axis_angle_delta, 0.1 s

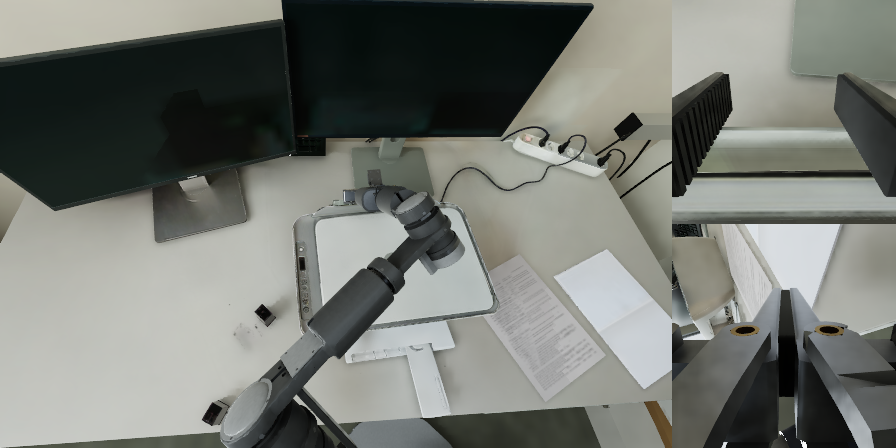R 327 -559 56, 46 80 -39, -35 -24 -90, 0. L 792 177 148, 62 4 -78, 8 -100 0, 56. Camera 364 306 770, 48 -8 -87, -6 -100 6

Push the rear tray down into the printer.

right position: 0.0 0.0 0.0
left position: -0.1 0.0 -0.3; rotation: -0.61 0.74 0.28 0.5; gripper: 5.9
